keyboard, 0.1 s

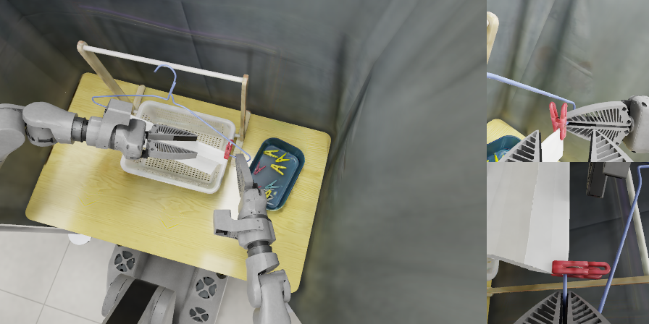R -8 880 209, -18 32 93, 16 -92 35, 3. L -130 825 231, 95 30 -7, 8 -46 -88, 48. Camera 1247, 0 97 22, 100 0 0

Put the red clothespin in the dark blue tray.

R> x3 L> d2 f1 w1
